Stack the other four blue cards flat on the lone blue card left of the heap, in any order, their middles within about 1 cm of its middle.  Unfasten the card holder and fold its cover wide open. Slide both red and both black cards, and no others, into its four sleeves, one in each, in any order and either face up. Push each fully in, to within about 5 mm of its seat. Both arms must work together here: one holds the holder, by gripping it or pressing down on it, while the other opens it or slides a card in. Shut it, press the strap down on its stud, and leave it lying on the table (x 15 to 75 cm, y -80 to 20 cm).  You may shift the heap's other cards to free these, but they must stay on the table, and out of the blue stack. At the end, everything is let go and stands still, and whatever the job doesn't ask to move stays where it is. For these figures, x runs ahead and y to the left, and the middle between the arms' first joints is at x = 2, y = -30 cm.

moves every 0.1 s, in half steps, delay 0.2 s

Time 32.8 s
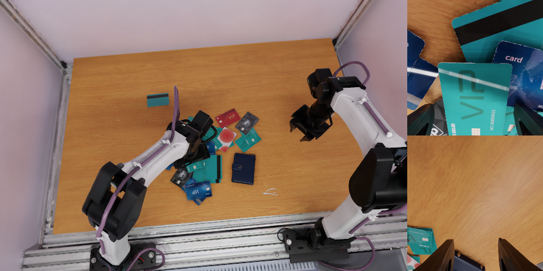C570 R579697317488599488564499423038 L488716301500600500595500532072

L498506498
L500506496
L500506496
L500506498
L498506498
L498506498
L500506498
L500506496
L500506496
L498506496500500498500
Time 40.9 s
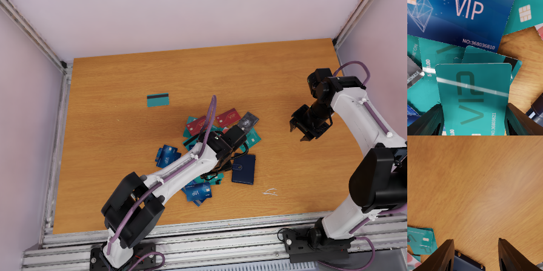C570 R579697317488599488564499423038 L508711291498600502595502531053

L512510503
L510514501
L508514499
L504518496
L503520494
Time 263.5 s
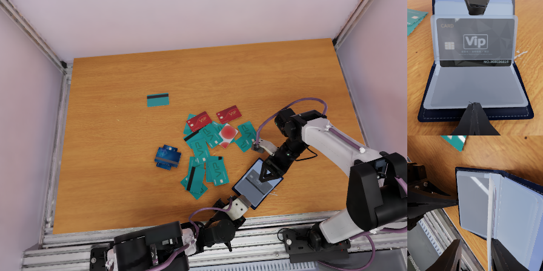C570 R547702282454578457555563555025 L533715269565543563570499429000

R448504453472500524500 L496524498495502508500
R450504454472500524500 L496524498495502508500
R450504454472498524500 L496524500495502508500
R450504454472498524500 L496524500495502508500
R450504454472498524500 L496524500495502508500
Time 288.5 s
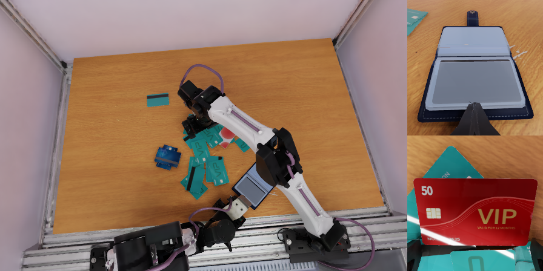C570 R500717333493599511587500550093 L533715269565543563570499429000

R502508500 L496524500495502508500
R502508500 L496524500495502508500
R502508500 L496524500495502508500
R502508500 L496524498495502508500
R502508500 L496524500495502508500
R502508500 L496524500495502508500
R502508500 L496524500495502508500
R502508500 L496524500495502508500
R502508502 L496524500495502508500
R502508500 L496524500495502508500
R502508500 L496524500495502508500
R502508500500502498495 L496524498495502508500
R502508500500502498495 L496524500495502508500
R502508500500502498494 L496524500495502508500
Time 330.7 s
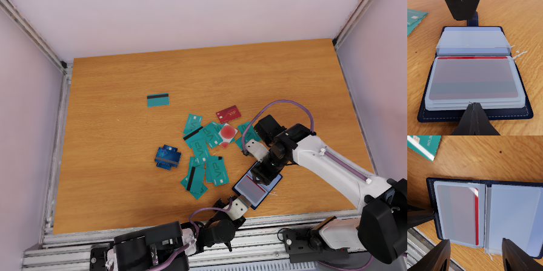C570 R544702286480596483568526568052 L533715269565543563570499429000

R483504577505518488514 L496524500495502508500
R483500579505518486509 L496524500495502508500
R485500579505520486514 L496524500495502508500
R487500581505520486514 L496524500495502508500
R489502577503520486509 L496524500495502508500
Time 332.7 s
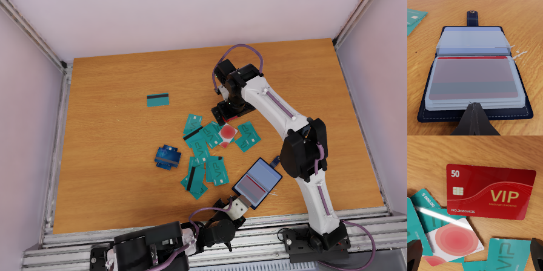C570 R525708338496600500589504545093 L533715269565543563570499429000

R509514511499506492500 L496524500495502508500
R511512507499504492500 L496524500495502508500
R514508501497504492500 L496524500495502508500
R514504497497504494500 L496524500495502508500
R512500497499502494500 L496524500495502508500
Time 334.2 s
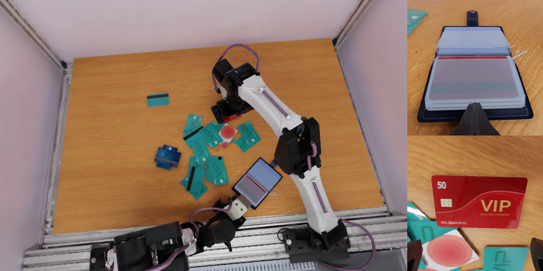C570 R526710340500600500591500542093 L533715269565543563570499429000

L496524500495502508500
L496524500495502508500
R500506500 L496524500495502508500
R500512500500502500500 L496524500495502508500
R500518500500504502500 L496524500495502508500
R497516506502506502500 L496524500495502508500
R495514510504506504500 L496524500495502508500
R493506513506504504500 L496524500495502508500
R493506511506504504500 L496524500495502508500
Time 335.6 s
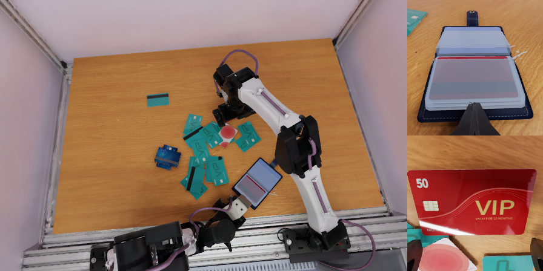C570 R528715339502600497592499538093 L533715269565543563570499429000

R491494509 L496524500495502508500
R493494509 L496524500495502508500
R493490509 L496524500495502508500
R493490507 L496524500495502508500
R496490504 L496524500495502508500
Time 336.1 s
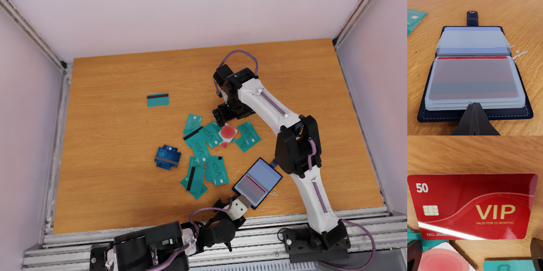C570 R528716339501600498592499538093 L533715269565543563570499429000

R496490502 L496524500495502508500
R498490500 L496524500495502508500
R498492500 L496524500495502508500
R498492500 L496524500495502508500
R498490500 L496524500495502508500
R498492500 L496524500495502508500
R498492500 L496524500495502508500
R498494500 L496524500495502508500
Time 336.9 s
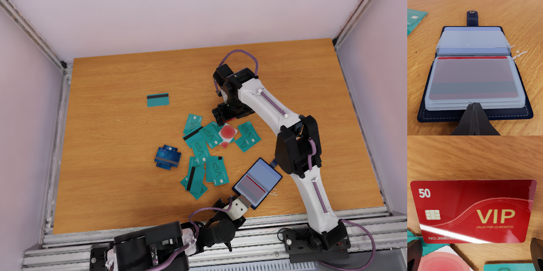C570 R527716340501600499592500538093 L533715269565543563570499429000

L496524500495502508500
L496524500495502508500
L496524500495502508500
L496524500495502508500
R500504500 L496524500495502508500
R498504500 L496524500495502508500
R498506500 L496524500495502508500
R498510500 L496524500495502508500
R498512500 L496524500495502508500
R498516500 L496524500495502508500
R498518500 L496524500495502508500
R500522498 L496524500495502508500
R500524498 L496524500495502508500
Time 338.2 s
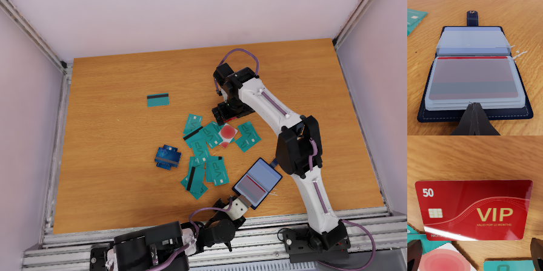C570 R527715340500600500592500538093 L533715269565543563570499429000

R500524498 L496524500495502508500
R498516500 L496524500495502508500
R498512502 L496524500495502508500
R498512502 L496524500495502508500
R498512502 L496524500495502508500
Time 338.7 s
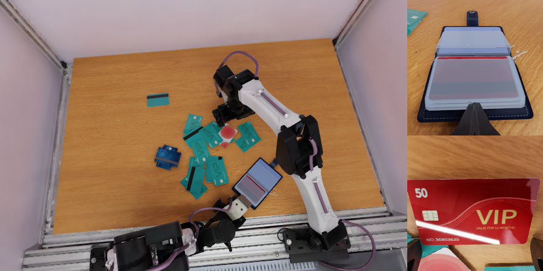C570 R527717340500600499592500538093 L533715269565543563570499429000

R498512502 L496524500495502508500
R498512500 L496524500495502508500
R500512500 L496524500495502508500
R500512500 L496524500495502508500
R500510500 L496524498495502508500
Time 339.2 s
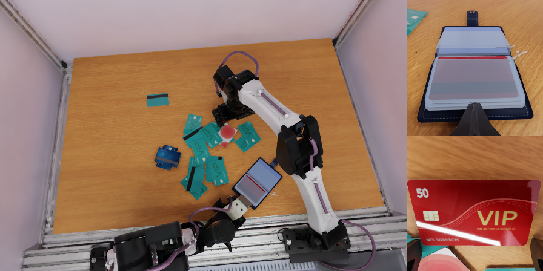C570 R527717340500600500592500538093 L533715269565543563570499429000

R500510500 L496524500495502508500
R500510498 L496524500495502508500
R502510498 L496524500495502508500
R502510498 L496524500495502508500
R502510498 L496524500495502508500
R502510498 L496524500495502508500
R502508498 L496524500495502508500
R502508498 L496524500495502508500
R502508498 L496524500495502508500
R502508498498500498495 L496524500495502508500
R502508498498500498495 L496524500495502508500
R502508498498500498494 L496524500495502508500
R504508498498500496494 L496524500495502508500
R504508498498500496494 L496524500495502508500
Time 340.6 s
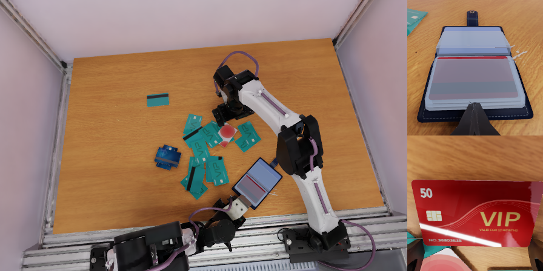C570 R526717340499600500592501538088 L533715269565543563570499429000

R504508498498500496494 L496524500495502508500
R506508499498500496495 L496524500495502508500
R506508499498500496495 L496524500495502508500
R506494499498500496507 L496524500495502508500
R506480499 L496524500495502508500
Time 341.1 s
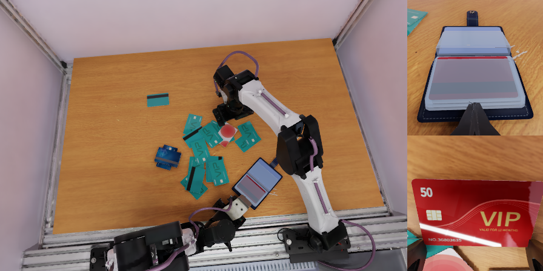C570 R526717340499600500592501538085 L533715269565543563570499429000

R506462499 L496524500495502508500
R504446498 L496524500495502508500
R504430498 L496524500495502508500
R502416498 L496524500495502508500
R500422500 L496524500495502508500
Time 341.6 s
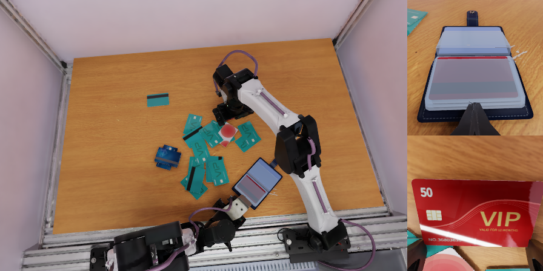C570 R527716340501600499592499538085 L533715269565543563570499429000

R498436500 L496524500495502508500
R500454496 L496524500495502508500
R498458498 L496524500495502508500
R494458501503500506500 L496524500495502508500
R494458501503500506500 L496524500495502508500
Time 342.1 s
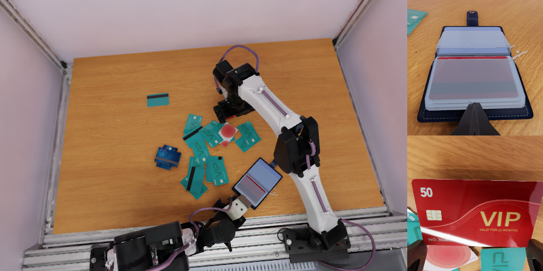C570 R528711340503600498592498538085 L533715269565543563570499429000

R492462503503500506500 L496524500495502508500
R494470501503500506500 L496524500495502508500
R494478497 L496524500495502508500
R496486498 L496524500495502508500
R496486498 L496524500495502508500
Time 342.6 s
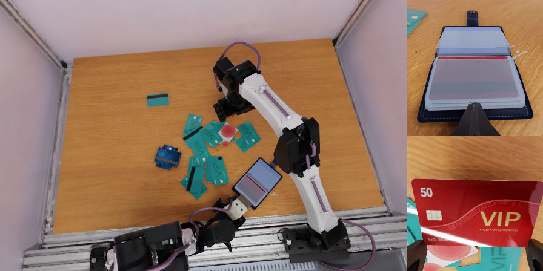C570 R527708341502600499592498538085 L533715269565543563570499429000

R498486500 L496524500495502508500
R498486500 L496524500495502508500
R498488500 L496524500495502508500
R498492500 L496524500495502508500
L496524500495502508500
L496524500495502508500
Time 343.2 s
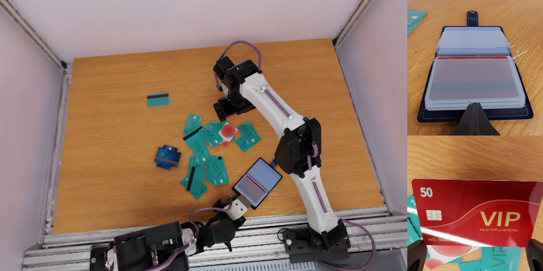C570 R527706340501600500592500538085 L533715269565543563570499429000

R500504500 L496524500495502508500
R500504502 L496524500495502508500
R500504502 L496524500495502508500
L496524500495502508500
L496524500495502508500
L496524500495502508500
L496524500495502508500
L496524500495502508500
R501486492 L496524500495502508500
R501470484 L496524500495502508500
R508468455496514498500 L496524500495502508500
R516466427492530497500 L496524500495502508500
R514470429494530497500 L496524500495502508500
R504474428496536502500 L496524500495502508500
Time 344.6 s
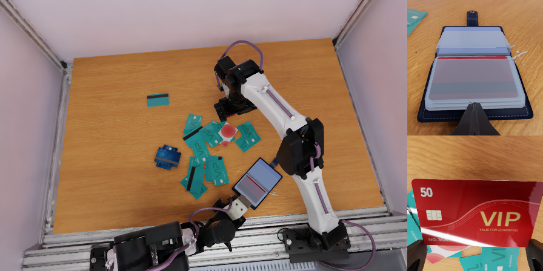C570 R529705337501600498594499535085 L533715269565543563570499429000

R500486428496542504500 L496524500495502508500
R504498434494538501500 L496524500495502508500
R504498430494542501500 L496524500495502508500
R502496430496544502500 L496524500495502508500
R502498436494538501500 L496524500495502508500
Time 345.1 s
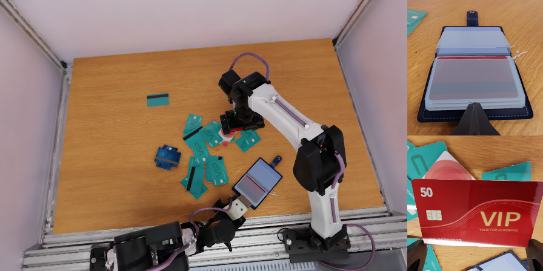C570 R532702321502600492599499513085 L533715269565543563570499429000

R502494430494542503500 L496524500495502508500
R502496426494544503500 L496524500495502508500
R506500432492540503500 L496524500495502508500
R504498426492542503500 L496524500495502508500
R502498426492544503500 L496524500495502508500
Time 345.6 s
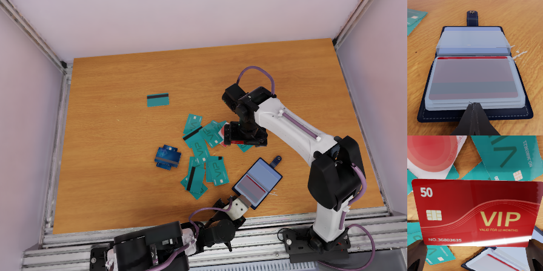C570 R535701307500599488599499490085 L533715269565543563570499429000

R506502430492538503500 L496524500495502508500
R507500424490542503500 L496524500495502508500
R505500422490546505500 L496524500495502508500
R506504432490540503500 L496524500495502508500
R504504428490540503500 L496524500495502508500
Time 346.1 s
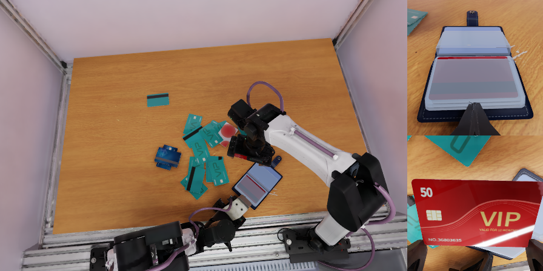C570 R536701294494599485594501467085 L533715269565543563570499429000

R503504436492538503500 L496524500495502508500
R506510434490536503500 L496524500495502508500
R504506448490530501500 L496524500495502508500
R501510460492526501500 L496524500495502508500
R499516468492524501500 L496524500495502508500
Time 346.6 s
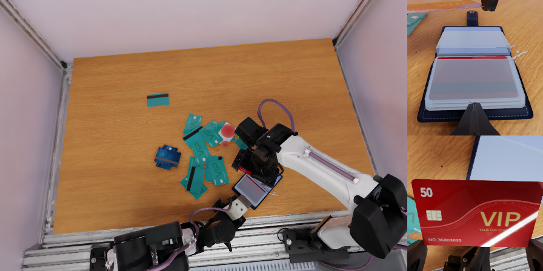C570 R538700281488598483586501448085 L533715269565543563570499429000

R503522466492522501500 L496524500495502508500
R503518470492518501500 L496524500495502508500
R500516474494516501500 L496524500495502508500
R498514476494514499500 L496524500495502508500
R500516476494514499500 L496524500495502508500
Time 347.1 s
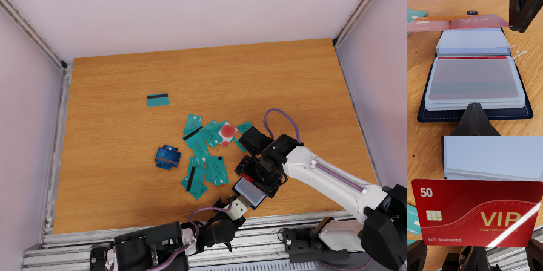C570 R539702277485597483579501438085 L533715269565543563570499429000

R502516476494514499500 L496524500495502508500
R504512480494510499500 L496524500495502508500
R501508486494506499500 L496524500495502508500
R499506490 L496524500495502508500
R501508490 L496524500495502508500
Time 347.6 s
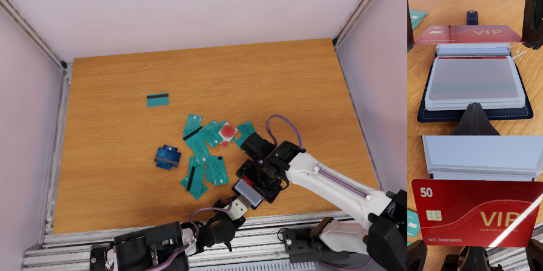C570 R539704274483597483575502434085 L533715269565543563570499429000

R501508490 L496524500495502508500
R503508490 L496524500495502508500
R503508490 L496524500495502508500
R503508490 L496524500495502508500
R503508492 L496524500495502508500
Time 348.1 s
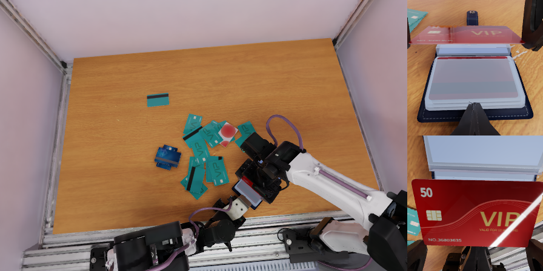C570 R539704274482597483574502433085 L533715269565543563570499429000

R502506496 L496524500495502508500
R502506498 L496524500495502508500
R502504500 L496524500495502508500
R500504500 L496524500495502508500
L496524500495502508500
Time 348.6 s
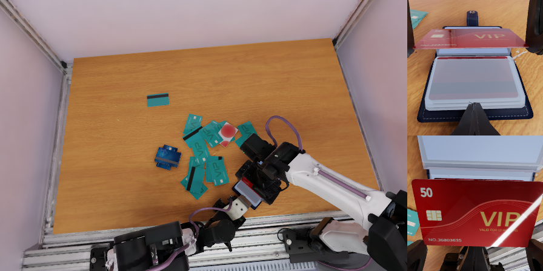C570 R539704273482597482574501433085 L533715269565543563570499429000

L496524500495502508500
L496524500495502508500
L496524500495502508500
L496524500495502508500
R504498500496500506500 L496524500495502508500
R508494501489500511500 L496524500495502508500
R506502501491500509500 L496524500495502508500
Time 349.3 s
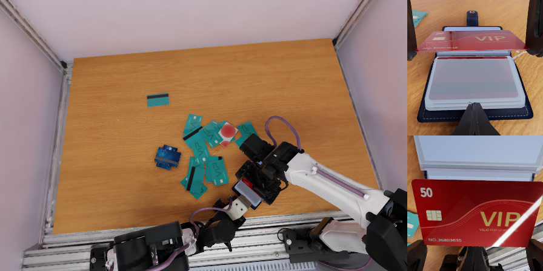C570 R539705273483597481574500433085 L533715269565543563570499429000

R504510498493498507500 L496524500495502508500
R501516492496496504500 L496524500495502508500
R500516496 L496524500495502508500
R498516500 L496524500495502508500
R498512502 L496524500495502508500
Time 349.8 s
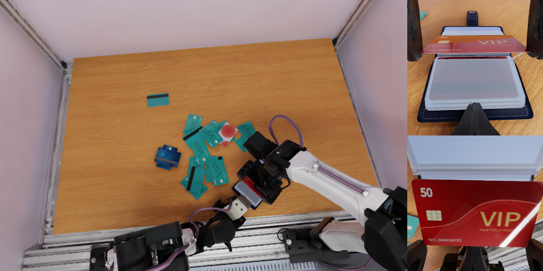C570 R539706273479595477572500431085 L533715269565543563570499429000

R498510502 L496524500495502508500
R500508502 L496524500495502508500
R500506502 L496524500495502508500
R500504500 L496524500495502508500
L496524500495502508500
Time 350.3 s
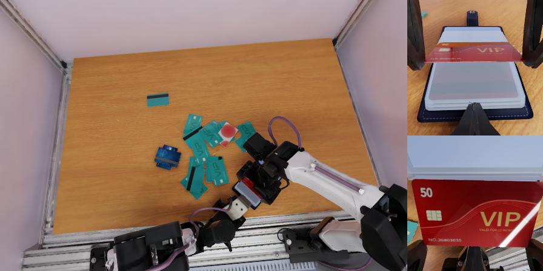C570 R539708273478595477572500431085 L533715269565543563570499429000

L496524500495502508500
L496524500495502508500
L496524500495502508500
L496524500495502508500
L496524500495502508500
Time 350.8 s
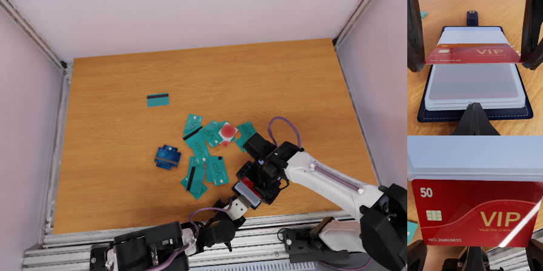C570 R539708273478595477573501432085 L533715269565543563570499429000

L496524500495502508500
L496524500495502508500
L496524500495502508500
L496524500495502508500
L496524500495502508500
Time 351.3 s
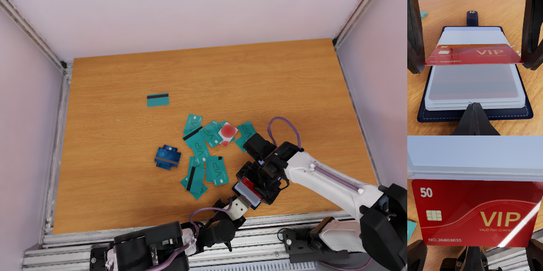C570 R539708273478595477574501433085 L533715269565543563570499429000

L496524500495502508500
R500504498 L496524500495502508500
R500506498 L496524500495502508500
R500506498 L496524500495502508500
R498504502 L496524500495502508500
R500502504 L496524500495502508500
R502502504 L496524500495502508500
R503502506 L496524500495502508500
R504502504 L496524500495502508500
R505504506 L496524500495502508500
R505504508 L496524500495502508500
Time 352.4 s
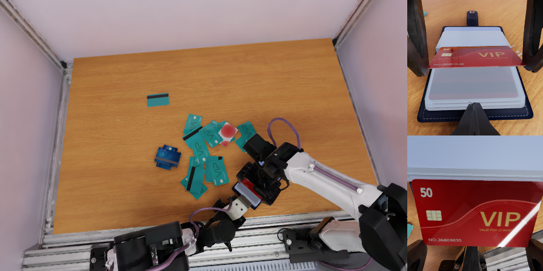C570 R539709272478595477574500433085 L533715269565543563570499429000

R505504508 L496524500495502508500
R507504509 L496524500495502508500
R507504511 L496524500495502508500
R509504511 L496524500495502508500
R507502509 L496524500495502508500
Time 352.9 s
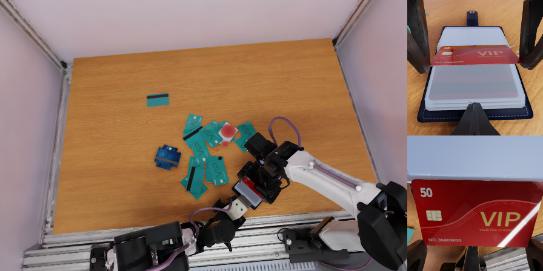C570 R540710274478595477574500433085 L533715269565543563570499429000

R503500506 L496524500495502508500
R502500504 L496524500495502508500
R502500504 L496524500495502508500
R502500504 L496524500495502508500
R502500504 L496524500495502508500
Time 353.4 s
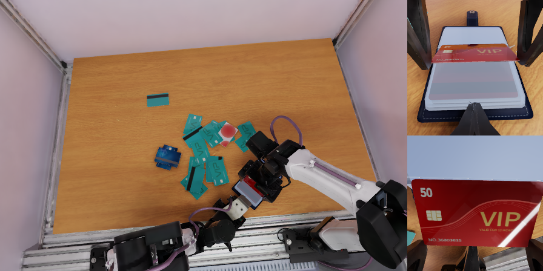C570 R541710274478595477574501433085 L533715269565543563570499429000

R502500504 L496524500495502508500
R502500504 L496524500495502508500
L496524500495502508500
L496524500495502508500
L496524500495502508500
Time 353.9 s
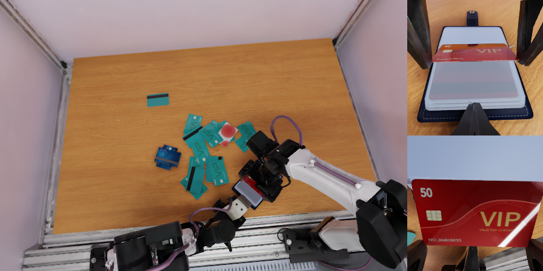C570 R541710275478595477574501433085 L533715269565543563570499429000

L496524500495502508500
L496524500495502508500
R498500500502500496500 L496524500495502508500
R496500498504500494500 L496524500495502508500
R494502496507500493500 L496524500495502508500
R494504497509502493500 L496524500495502508500
R496506498509502493500 L496524500495502508500
R500508500509504491500 L496524500495502508500
R502508500507504493500 L496524500495502508500
R502506500504504494500 L496524500495502508500
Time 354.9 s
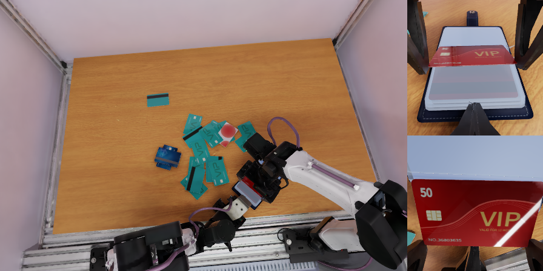C570 R540711274480596479575501434085 L533715269565543563570499429000

R504506500502504496500 L496524500495502508500
R504506500502504496500 L496524500495502508500
R504506498502504496500 L496524500495502508500
R504506498500504496500 L496524500495502508500
R504504498500504496500 L496524500495502508500
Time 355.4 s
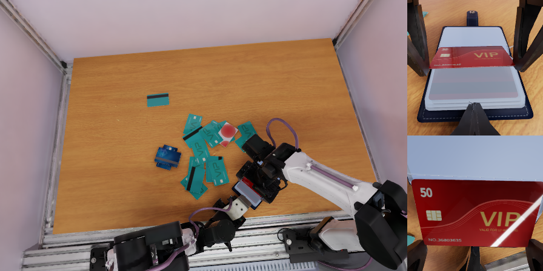C570 R540712274481596480575501434085 L533715269565543563570499429000

R504504498500504496500 L496524500495502508500
R504504498500504496500 L496524500495502508500
R504504498 L496524500495502508500
R502502498 L496524500495502508500
L496524500495502508500
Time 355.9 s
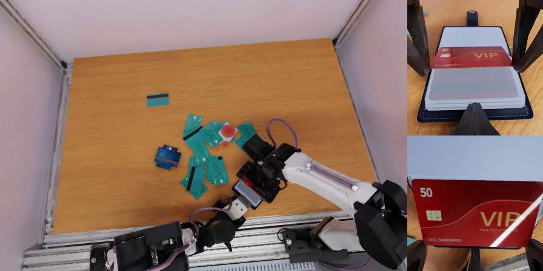C570 R540712275482596481574501433085 L533715269565543563570499429000

L496524500495502508500
L496524500495502508500
L496524500495502508500
L496524500495502508500
L496524500495502508500
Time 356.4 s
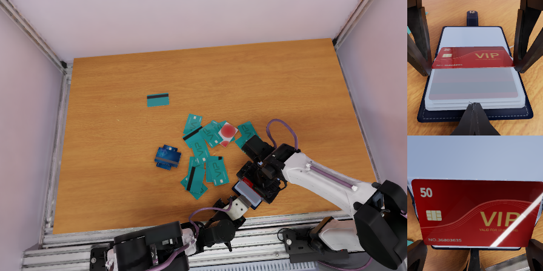C570 R541712274482597481574500432085 L533715269565543563570499429000

L496524500495502508500
L496524500495502508500
R502500498 L496524500495502508500
L496524500495502508500
R504502500 L496524500495502508500
R506502501 L496524500495502508500
R506500503 L496524500495502508500
R508500505 L496524500495502508500
R508502505 L496524500495502508500
R510502505 L496524500495502508500
R511502507 L496524500495502508500
R511502509 L496524500495502508500
R513502511 L496524500495502508500
R513504511 L496524500495502508500
R511504509 L496524500495502508500
R509502507 L496524500495502508500
R506502504 L496524500495502508500
